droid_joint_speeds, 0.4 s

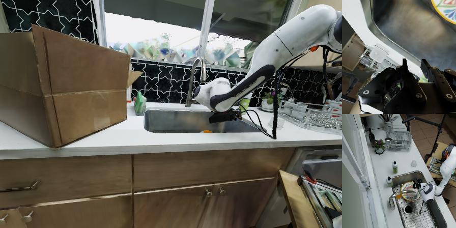R joints -8 26 -6 -107 -48 89 107, 315 423 278, 63 -63 -45, 42 76 -49, 34. Camera -515 418 510, 81 49 -33, 54 -83 10

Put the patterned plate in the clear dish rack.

[-0.05, 0.10, 0.12, 0.16, 0.11, 0.19, -0.60, 0.69]
